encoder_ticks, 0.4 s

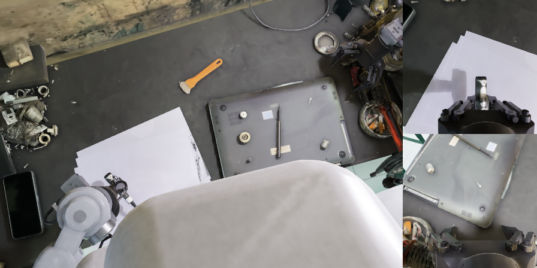R joints 26 16 -100 70 18 37 -59, 342 -464 56, -16 37 -92, 92 39 0, 88. L joints 88 -54 -9 -132 -97 23 -80, 212 173 52, 23 -3 -97, 48 -87 14, 21. Camera 104 -20 1125, 17 -4 -98, -25 -97 0
2347,2229,916,2848,2249,2468,1377,88,3046,1434,1948,546,942,2312,1136,21

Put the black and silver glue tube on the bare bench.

2347,2229,916,2848,2249,2468,1377,89,3026,1436,1954,539,927,2317,1119,11
